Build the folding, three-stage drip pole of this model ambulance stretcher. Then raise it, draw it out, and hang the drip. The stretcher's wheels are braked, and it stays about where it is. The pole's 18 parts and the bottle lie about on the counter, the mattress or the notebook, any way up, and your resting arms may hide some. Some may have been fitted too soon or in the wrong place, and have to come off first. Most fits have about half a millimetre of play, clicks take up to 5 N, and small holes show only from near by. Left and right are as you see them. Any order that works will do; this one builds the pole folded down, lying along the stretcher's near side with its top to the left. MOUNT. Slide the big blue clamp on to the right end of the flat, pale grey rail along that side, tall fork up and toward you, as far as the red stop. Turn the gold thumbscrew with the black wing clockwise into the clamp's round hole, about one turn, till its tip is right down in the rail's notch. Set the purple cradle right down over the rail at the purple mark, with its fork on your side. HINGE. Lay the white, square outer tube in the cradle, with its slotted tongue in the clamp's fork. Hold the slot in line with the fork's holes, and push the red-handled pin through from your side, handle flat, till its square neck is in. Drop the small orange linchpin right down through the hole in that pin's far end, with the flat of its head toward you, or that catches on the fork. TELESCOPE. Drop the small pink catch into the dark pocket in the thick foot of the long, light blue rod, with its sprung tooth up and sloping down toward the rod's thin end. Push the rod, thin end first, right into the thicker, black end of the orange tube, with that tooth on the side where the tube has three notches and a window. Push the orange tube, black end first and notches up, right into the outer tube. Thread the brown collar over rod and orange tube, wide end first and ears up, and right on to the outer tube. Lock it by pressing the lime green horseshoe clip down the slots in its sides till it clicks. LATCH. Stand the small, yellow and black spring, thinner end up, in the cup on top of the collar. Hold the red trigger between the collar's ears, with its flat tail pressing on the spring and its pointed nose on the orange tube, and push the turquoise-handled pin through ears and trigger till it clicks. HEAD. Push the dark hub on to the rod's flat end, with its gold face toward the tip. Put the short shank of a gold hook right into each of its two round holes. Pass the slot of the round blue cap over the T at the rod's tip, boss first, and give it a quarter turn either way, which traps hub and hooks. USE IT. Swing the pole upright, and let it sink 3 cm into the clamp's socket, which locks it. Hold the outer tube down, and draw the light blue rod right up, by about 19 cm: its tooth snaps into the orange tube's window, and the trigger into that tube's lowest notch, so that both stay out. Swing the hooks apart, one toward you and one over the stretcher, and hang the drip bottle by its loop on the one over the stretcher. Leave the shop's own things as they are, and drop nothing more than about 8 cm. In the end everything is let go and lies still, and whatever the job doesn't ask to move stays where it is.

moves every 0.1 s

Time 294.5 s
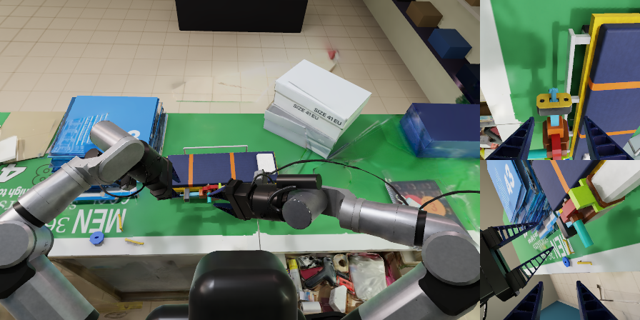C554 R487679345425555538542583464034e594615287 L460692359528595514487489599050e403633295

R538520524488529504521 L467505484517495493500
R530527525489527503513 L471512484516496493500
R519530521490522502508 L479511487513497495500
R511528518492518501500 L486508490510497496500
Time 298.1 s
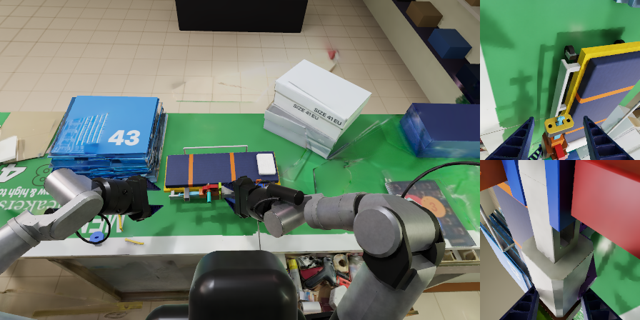C554 R496701364448561560508573432040e570608295 L447695353536583543476464590050e384637268

R499499500500500500462
R500500500500500500462
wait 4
R500493500500501506490
R500487500499502511490
R500486500499502513490
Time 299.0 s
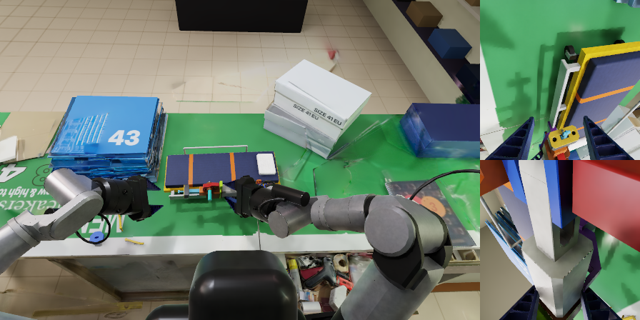C554 R496698364444557560499572431040e576611295 L447695353536583543476464590050e384637268

R501486500499502513490
R502485500498502513490
R503485500498501512490
R504486500498501512490
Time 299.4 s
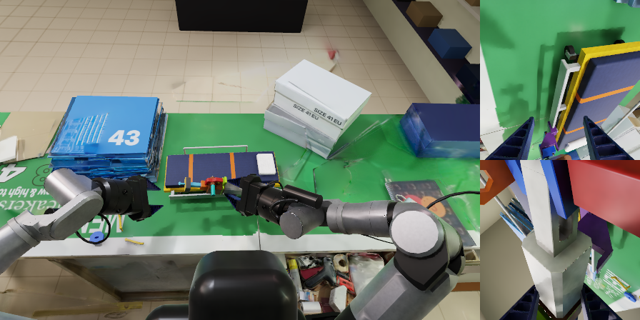C554 R497692364436548560485569429040e589618295 L447695353536583543476464590050e384637268

R504485501498502513490
R504486501499502513490
R506487501499502513490
R507486501498502513490
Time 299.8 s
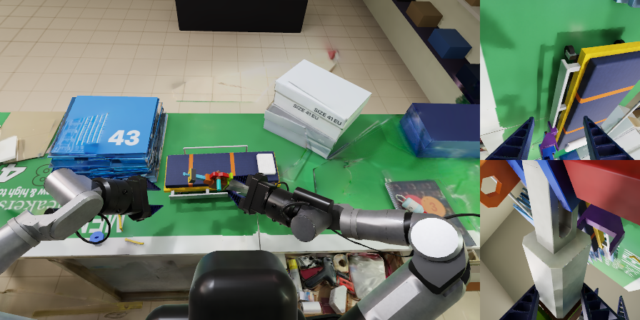C554 R499687364430538560473564428040e598625294 L447695353536583543476464590050e384637268

R507487501498502512490
R507488501498502512490
R509487502498502513490
R509488501498501512490e518522493
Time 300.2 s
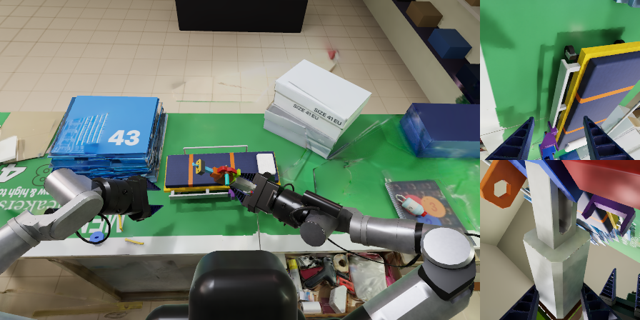C554 R502682365425526561459554427040e607634291 L447695353536583543476464590050e384637268

R509489501498501512490e515521493
R510489502498501513490
R511490502498501512490
R512491501497501512490
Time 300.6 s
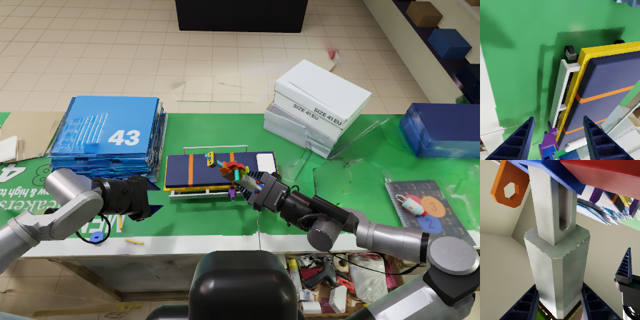C554 R506678365422515561450543425040e611641288 L447695353536583543476464590050e384637268

R512491501497502513490
R512492502498502512490
R512494501498501512490
R513494502497500513490
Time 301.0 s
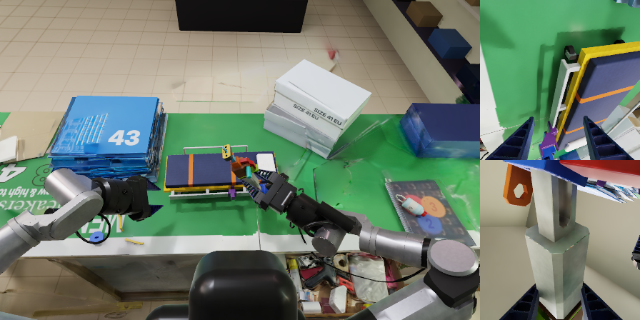C554 R511675366422503562442530425040e613643287 L447695353536583543476464590050e384637268

R513495502497500512490
R514496501497501511490
R514496501497501512490
R513497501498500511490
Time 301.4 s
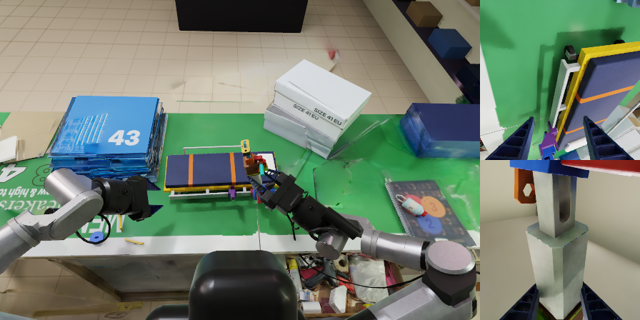C554 R517673366422492562437516424040e614646287 L447695353536583543476464590050e384637268

R507499501499500506490
R507500501498500506490
R509499501498500508490
R508500501499500507490
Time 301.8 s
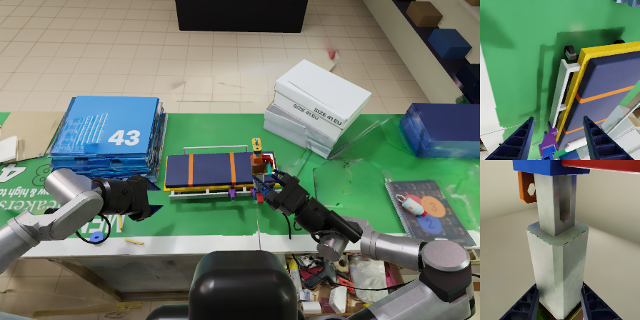C554 R520672366423486562436508423040e614648288 L447695353536583543476464590050e384637268

R508500501498500506490
R508500501498500506490
R506500500499500505490
R503503500
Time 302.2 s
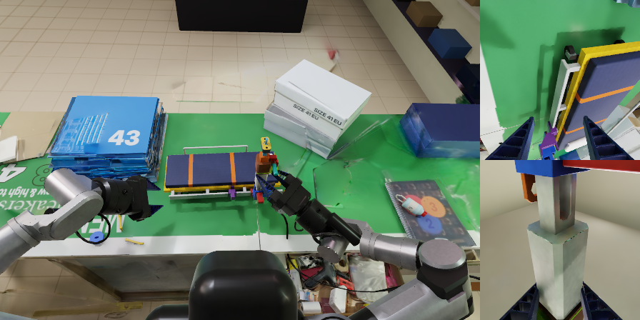C554 R522672367424481563436501423040e614649288 L447695353536583543476464590050e384637268

R501506500
R501507500
R500506500
R500506500
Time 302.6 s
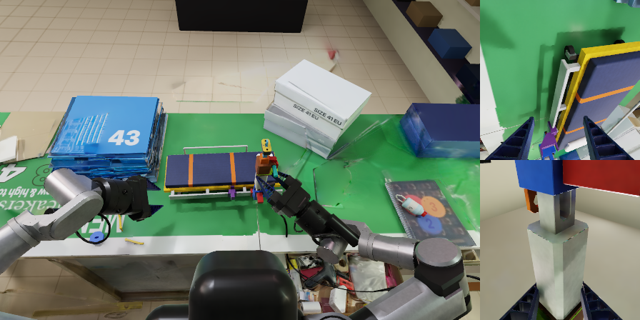C554 R522674367424481563436501423040e614650289 L447695353536583543476464590050e384637268

R501505500
R501505500
R500506500
R500505500
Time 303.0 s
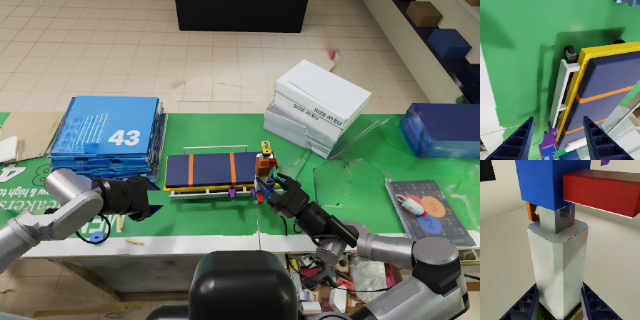C554 R522675367424481563436501423040e613651290 L447695353536583543476464590050e384637268

R500505500
R500505500
R500505500
R500505500
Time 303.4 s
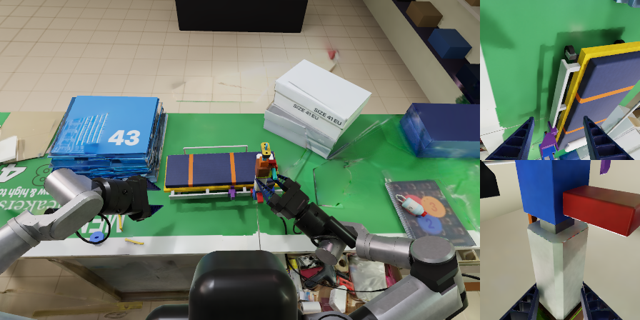C554 R522678367424481563436501423040e613652291 L447695353536583543476464590050e384637268

R500504500
R500502500
hold
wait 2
R500500499500500500514
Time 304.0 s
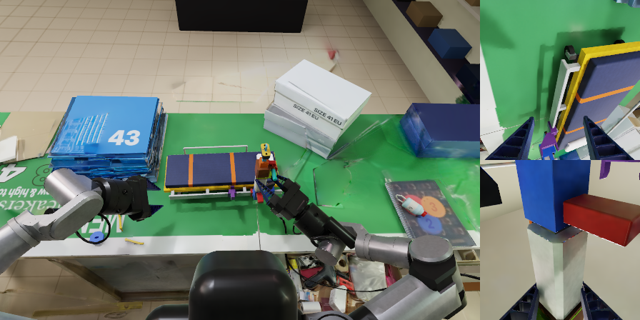C554 R522678367424481563436501423040e613652291 L447695353536583543476464590050e384637268

R500500500500500500508
R500500500500500500506
hold
hold
